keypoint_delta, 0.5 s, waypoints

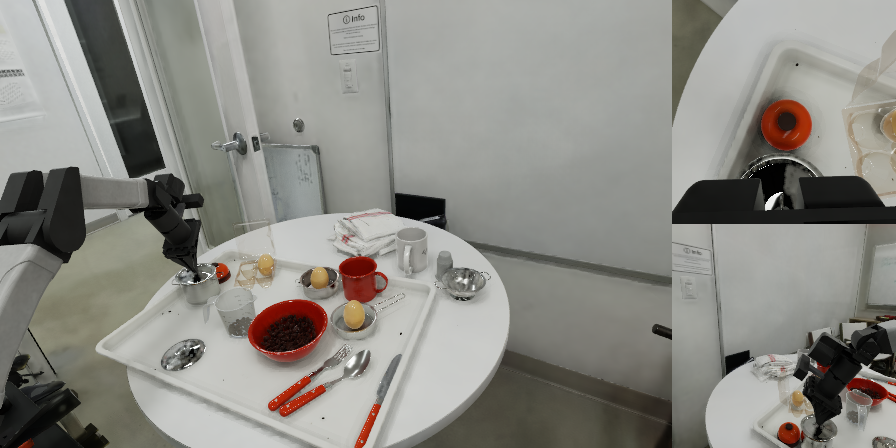R -417 465 799, 5 87 49, 100 -2 -7, 2. Camera 560, -5 43 90, 99 12 0

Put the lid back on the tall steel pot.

R500497501503499499494499500
